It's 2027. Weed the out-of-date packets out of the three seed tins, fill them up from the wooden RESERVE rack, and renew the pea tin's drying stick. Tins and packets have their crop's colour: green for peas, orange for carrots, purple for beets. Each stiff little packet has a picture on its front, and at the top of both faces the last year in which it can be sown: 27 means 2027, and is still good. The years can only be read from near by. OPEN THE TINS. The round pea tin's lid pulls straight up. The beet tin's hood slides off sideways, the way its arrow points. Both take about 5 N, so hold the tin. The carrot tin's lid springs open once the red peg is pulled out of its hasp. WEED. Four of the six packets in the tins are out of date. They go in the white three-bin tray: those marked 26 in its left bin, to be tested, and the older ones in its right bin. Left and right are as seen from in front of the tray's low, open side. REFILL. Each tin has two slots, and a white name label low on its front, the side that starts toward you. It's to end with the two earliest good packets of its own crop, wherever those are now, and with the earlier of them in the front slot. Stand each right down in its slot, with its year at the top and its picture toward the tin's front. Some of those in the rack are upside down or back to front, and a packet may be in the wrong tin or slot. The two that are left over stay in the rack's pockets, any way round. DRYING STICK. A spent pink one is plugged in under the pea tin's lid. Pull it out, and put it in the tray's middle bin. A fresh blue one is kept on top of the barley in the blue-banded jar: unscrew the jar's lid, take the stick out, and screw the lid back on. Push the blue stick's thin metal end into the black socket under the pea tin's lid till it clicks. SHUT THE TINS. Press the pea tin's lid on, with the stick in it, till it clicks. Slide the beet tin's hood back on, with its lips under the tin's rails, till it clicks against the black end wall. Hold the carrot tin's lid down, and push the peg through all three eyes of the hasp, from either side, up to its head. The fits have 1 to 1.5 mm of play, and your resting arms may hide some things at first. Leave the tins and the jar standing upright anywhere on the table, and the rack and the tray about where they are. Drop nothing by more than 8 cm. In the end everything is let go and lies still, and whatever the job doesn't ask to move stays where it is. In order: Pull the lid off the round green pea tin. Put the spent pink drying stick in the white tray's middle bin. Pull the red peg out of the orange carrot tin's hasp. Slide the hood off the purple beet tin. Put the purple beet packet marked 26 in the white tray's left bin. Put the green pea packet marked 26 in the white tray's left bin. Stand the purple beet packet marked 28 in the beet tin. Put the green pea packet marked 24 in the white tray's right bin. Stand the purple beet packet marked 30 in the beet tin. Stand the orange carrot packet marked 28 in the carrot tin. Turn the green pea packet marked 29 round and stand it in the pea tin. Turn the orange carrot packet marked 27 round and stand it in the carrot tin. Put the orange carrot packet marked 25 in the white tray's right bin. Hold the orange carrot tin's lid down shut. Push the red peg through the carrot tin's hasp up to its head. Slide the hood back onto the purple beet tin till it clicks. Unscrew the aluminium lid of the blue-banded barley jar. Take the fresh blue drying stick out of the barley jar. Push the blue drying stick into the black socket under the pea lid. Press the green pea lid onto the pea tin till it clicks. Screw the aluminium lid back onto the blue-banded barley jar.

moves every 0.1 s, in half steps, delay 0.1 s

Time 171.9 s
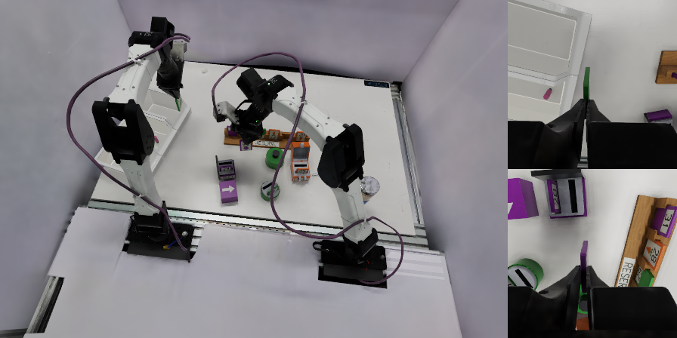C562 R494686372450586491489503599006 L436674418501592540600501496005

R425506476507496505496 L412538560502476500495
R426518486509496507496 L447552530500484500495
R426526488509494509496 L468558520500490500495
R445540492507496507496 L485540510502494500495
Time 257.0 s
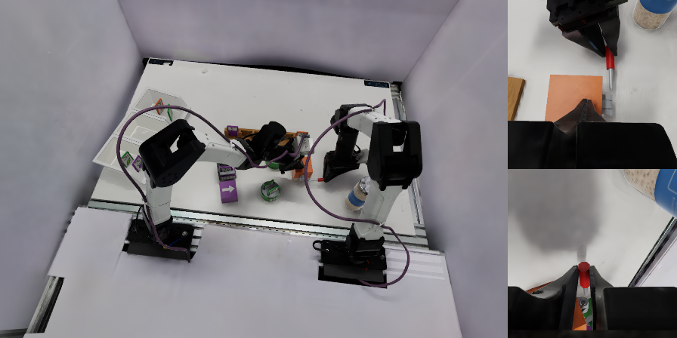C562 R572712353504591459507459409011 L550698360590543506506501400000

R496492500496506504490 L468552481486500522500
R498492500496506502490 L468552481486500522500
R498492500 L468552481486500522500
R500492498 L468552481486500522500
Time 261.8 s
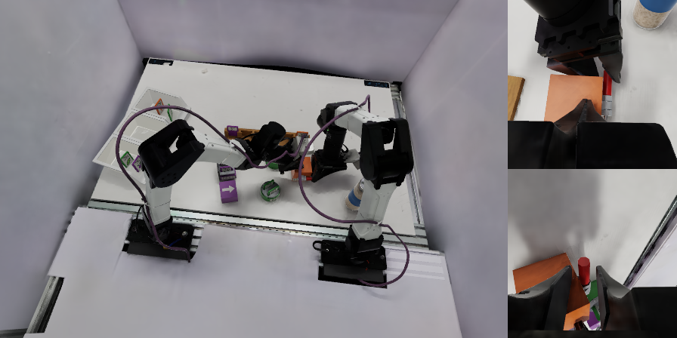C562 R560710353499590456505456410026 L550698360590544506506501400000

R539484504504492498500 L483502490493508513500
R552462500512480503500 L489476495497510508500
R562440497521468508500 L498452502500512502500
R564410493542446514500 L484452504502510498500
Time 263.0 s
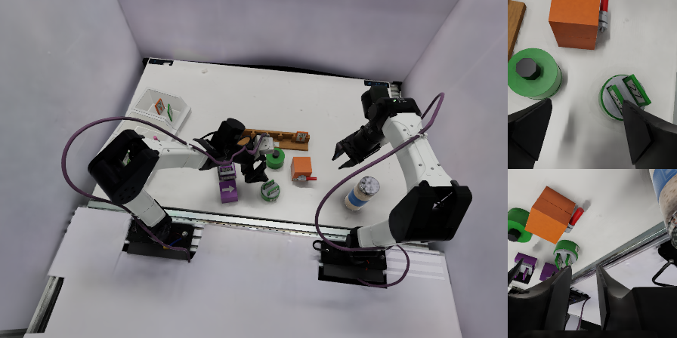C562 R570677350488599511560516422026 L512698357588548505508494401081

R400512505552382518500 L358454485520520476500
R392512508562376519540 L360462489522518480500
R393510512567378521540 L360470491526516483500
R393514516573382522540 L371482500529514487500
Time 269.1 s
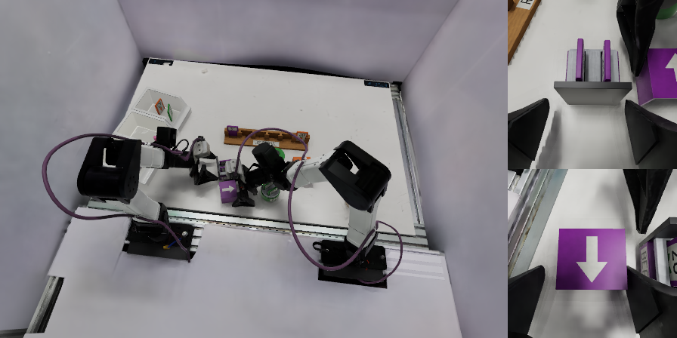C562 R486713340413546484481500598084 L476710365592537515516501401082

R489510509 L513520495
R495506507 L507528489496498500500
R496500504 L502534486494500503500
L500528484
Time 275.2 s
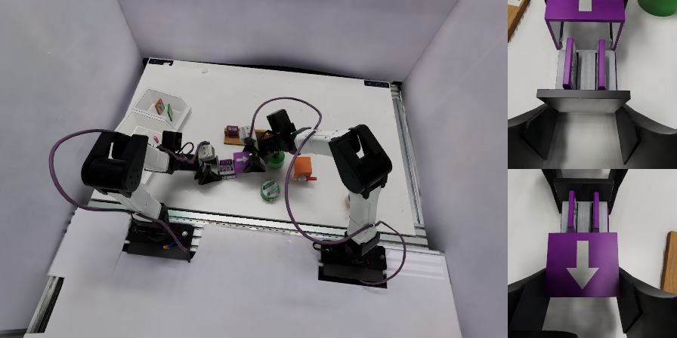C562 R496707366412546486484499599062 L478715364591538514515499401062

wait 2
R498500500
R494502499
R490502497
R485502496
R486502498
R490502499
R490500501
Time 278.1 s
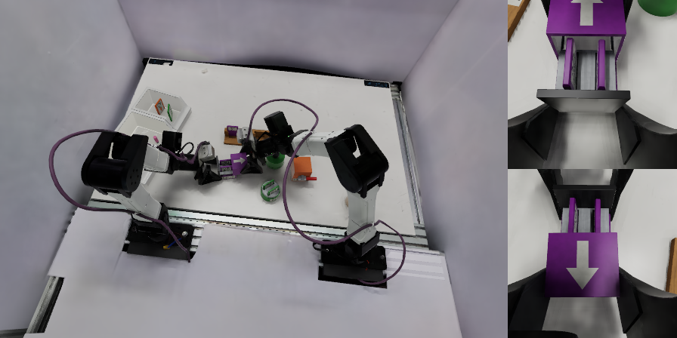C562 R493708365411544485483500599062 L478715364591538514515499401062

R494506499496506496490
R479504496496506496490
R468504499496506496490
R455502497500504498490
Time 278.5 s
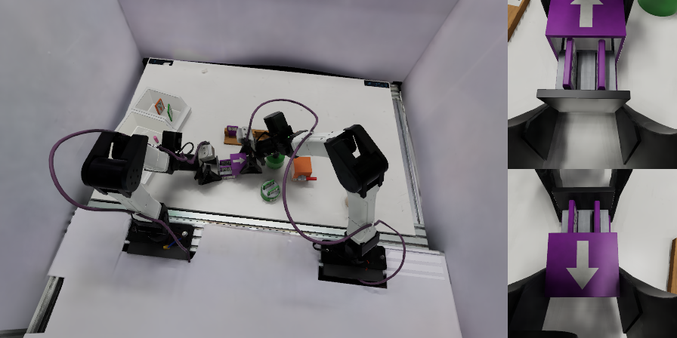C562 R492708365411544486485501599062 L478715364591538514515499401062

R445498494500500498490
R445494490500498502490
R447490490502498502490
R454484487503496506490 L504494500502502496490
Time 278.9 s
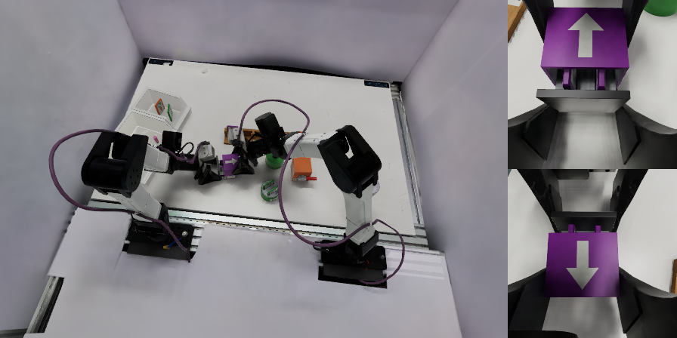C562 R485707364411544486484500599062 L478715364591538514515499401062

R452478483503492508490 L510488499503504494490
R460480484503492508490 L512486499505506493490
R464480486503492508490 L514484500505506491490
R472480487503492508490 L512484501505506493490
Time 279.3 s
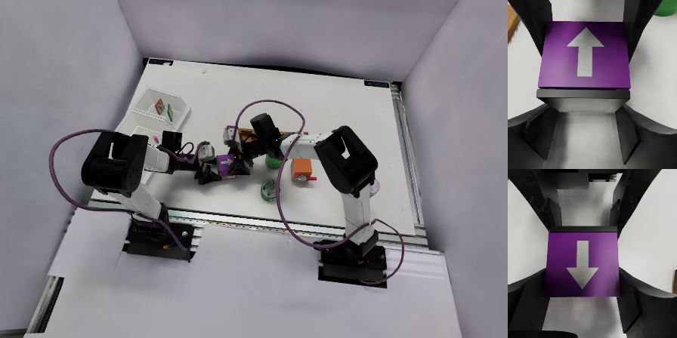C562 R482707364411544486484500599062 L478715364591538514515500401062

R472480487503492508490 L512484501505506493490
R472480487503492508490 L512484501505506493490
R472480487503492508490 L512484501505506493490
R474480487503492508490 L512484501505506493490
R474480487503492508490 L512484501505506493490
R474480487503492508490 L512484501505506493490
R474480487503492508490 L512484501505506493490
R483486492503494506490 L506490501504504496490
R492492499502498502490 L500496504502500500490
R498496500 L500496502
R502500502500500500490 L498498502500500500490
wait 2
R502498500500500500523 L502498500500500500522
R502500500500500500523 L502498500500500500522
R502500500500500500522 L500498500500500500521
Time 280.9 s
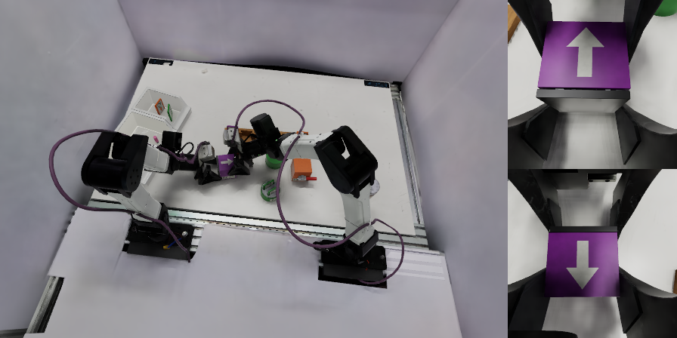C562 R482707363411544486484500599081 L478715364591538514515500401081

R502500504
R537472508498502498500 L487486489502504500500
R567446509496502496500 L475476475502510500500
R587436507483516488500 L461462476500508498500
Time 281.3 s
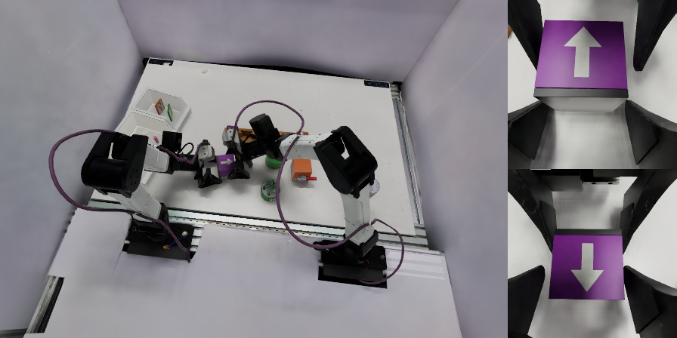C562 R483707362412544484483503599084 L477715362591539513515499401083

R597426506474530483500 L458448480498504496500
R602436493453556473500 L466430486493502495500
R610462478429580461500 L476416484491500493500
R622478473417598459500 L502392484487498489500
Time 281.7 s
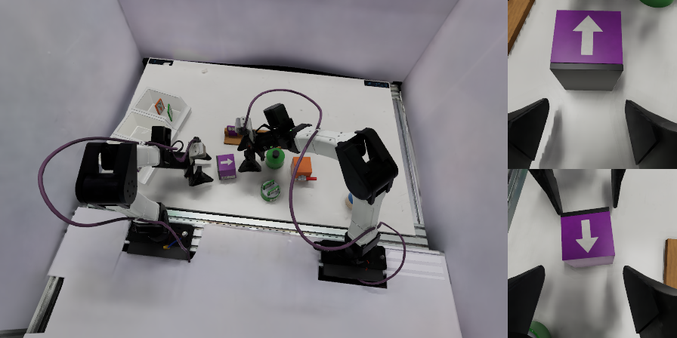C562 R494697364412547491497514599084 L471709363590541515516500401083

R630480474413608461500 L522378480481496488500
R634476471418610465500 L556386480480490482500
R633474469420610466500 L583400487480484480500
R633478463422608468491 L603432489488482479500
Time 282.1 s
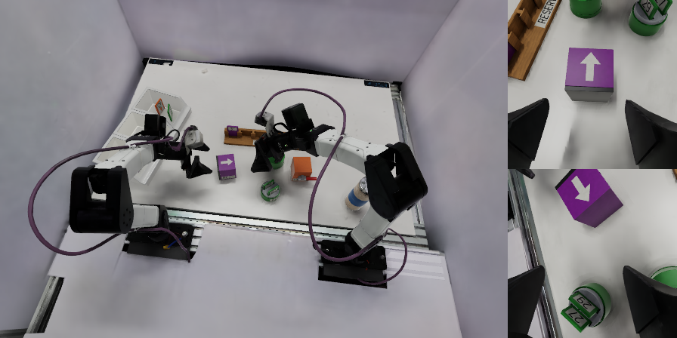C562 R512691359421561510547549573084 L476690362591537516518499402083

R634484459420606468491 L604460499498478482500
R638490457420606468493 L609478506504474481500
R636490457420608468500 L617476518512470479500
R638490455427612472500 L632468514515470474500
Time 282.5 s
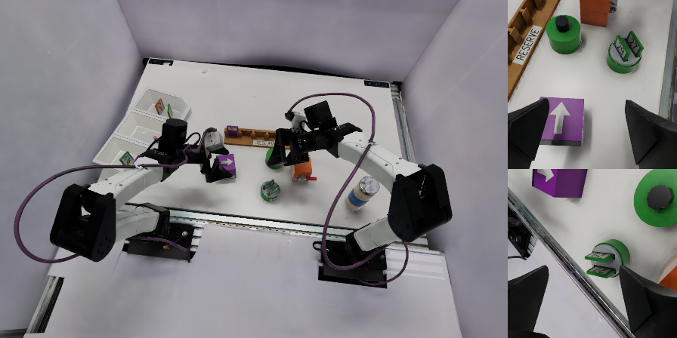C562 R528686355436574521577560523075 L493689355593533516518496402083

R636486455433614475500 L644466509517472470500
R636480453439616476500 L653468498515476468500
R637484447439614476500 L656466491512478466500
R636488441437614477500 L658462489512480466500
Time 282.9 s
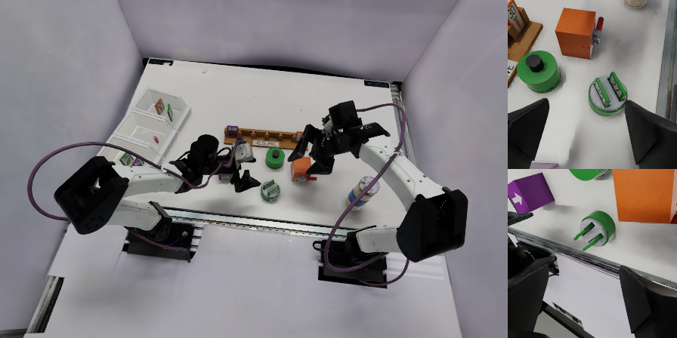C562 R545681351454584527577553465075 L517693348594529516517498402083

R636488437435612477500 L664446490512482462500
R632482441437612479500 L672428493514484458500
R630476442442612480500 L674426491513484456500
R632478439445614478500 L671432483510486459500
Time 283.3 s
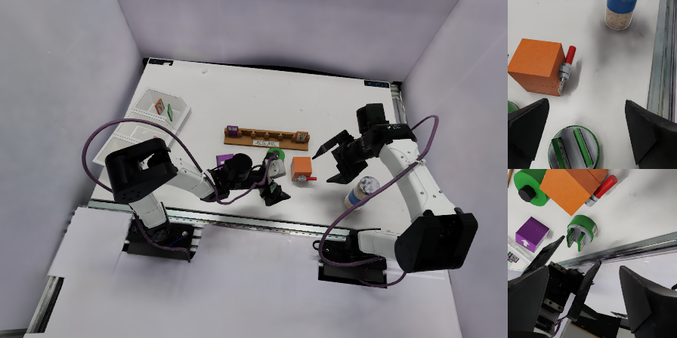C562 R563678347471593522547534418075 L541694340596522516516500401083

R634480435447616474500 L669440478508488459500
R632480433451614471500 L658460473506492461500
R629480432455610471500 L646478472504494463500
R614486435461594474500 L605516485503494470500
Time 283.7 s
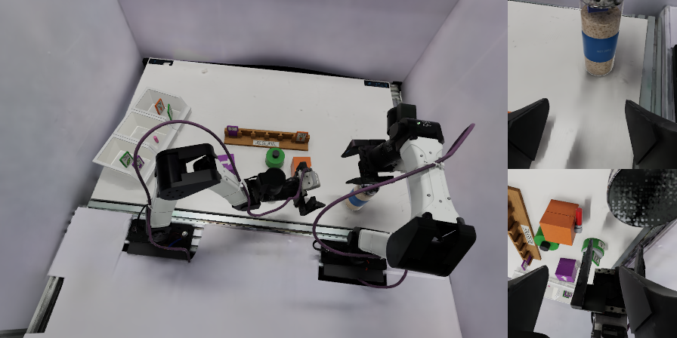C562 R580674343487598514497514401075 L567695333598511514514502401083

R598492437465580478500 L570538494501492476500
R570508444470556483500 L543542507500492480500
R551522450474540487500 L538532512500492480500
R532520458479524488500 L552494516500492478500
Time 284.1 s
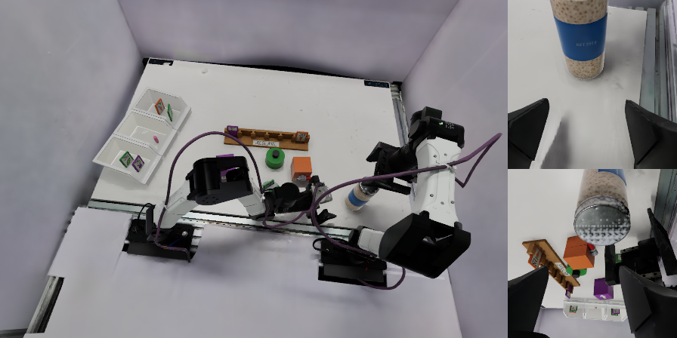C562 R591674340496600508465506407075 L574711331598511514514502401083

R522520461481514490500 L564468519500492478500
R516514464483508492500 L554452516500494478500
R516514464483506492500 L536456512500494482500
R516512464483504492500 L513476507499494488500
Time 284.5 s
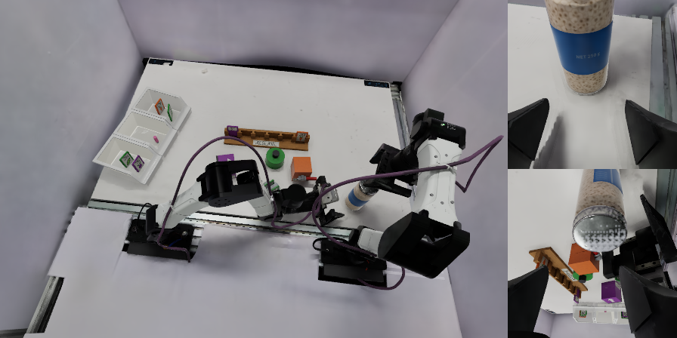C562 R592674340497600507461505408075 L581708332599505515515503401083

R514512464483504492500 L507486505497494492500
R512510466485504494500 L507486505497494492500
R507508475487502495500 L507484505497494492500
R504504481492502497500 L507484505499496492500
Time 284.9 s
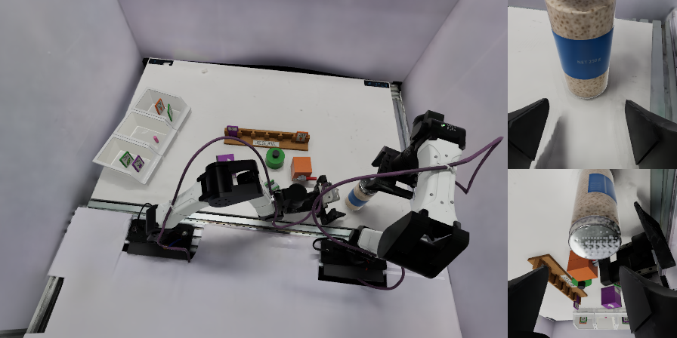C562 R594676337499600502460502409075 L581709333599505516516502401083

R501500492 L506484503499496492500
L506484503499498492500
L504486502
L502492500
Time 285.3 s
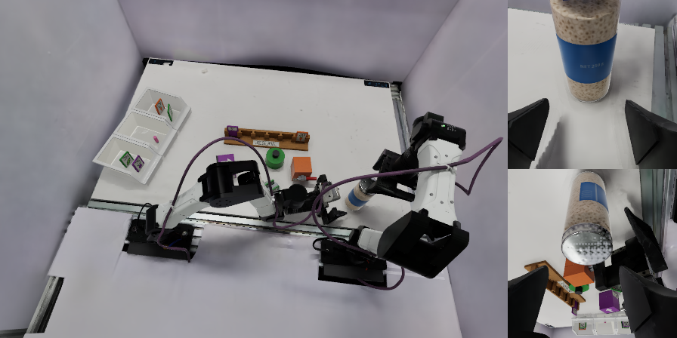C562 R595676335501600499459500409075 L582707333598502518518501402083

hold
hold
hold
hold
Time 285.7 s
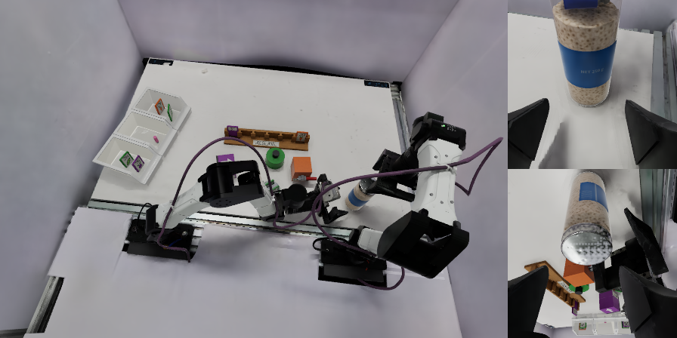C562 R595676335501600499459500409075 L582706333598501518518501402083

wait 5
R498518504504500500500 L517508506500500504500
R497536506 L536512512
R494546503 L556510514
R496544504502498500500 L562512515501500506500
R499526510 L552512513501500508500
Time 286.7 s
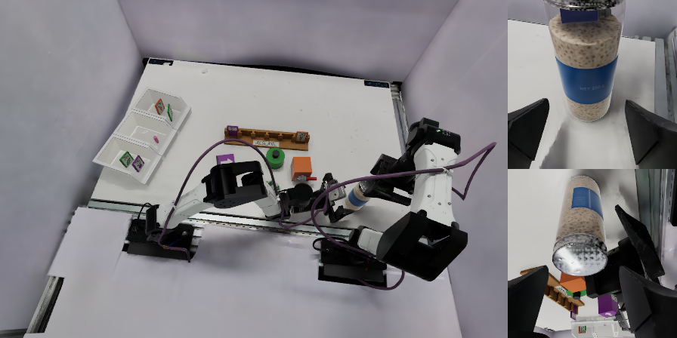C562 R594682333500600497458497409075 L590706334598498518518501402083

R499514512506498499500 L541512512501500506500
R499506512506498499500 L523514508499500508500
R499504508 L511516505499500508500
R499504506 L500516504499500508500
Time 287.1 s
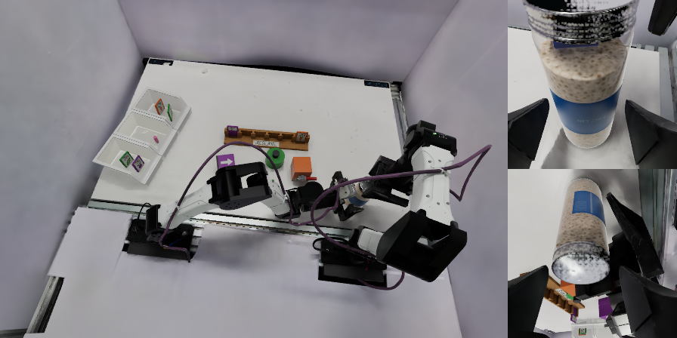C562 R594683334500600498458499409075 L595706335598499518518500402083

R497504506 L500512504501500506500
R496502504 L500508504
R496502504 L500506504
L500504502
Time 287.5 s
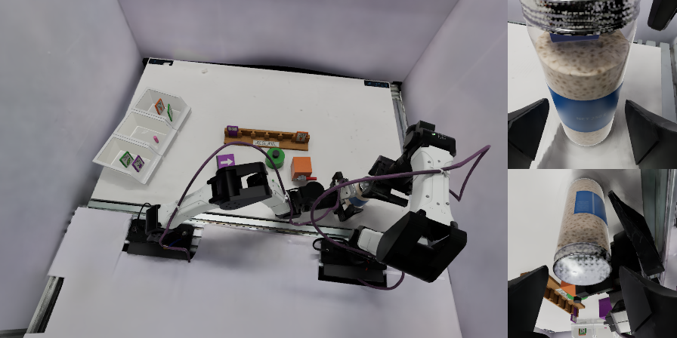C562 R594684335500600499459500409075 L595707335598501518518501402083

hold
hold
hold
hold
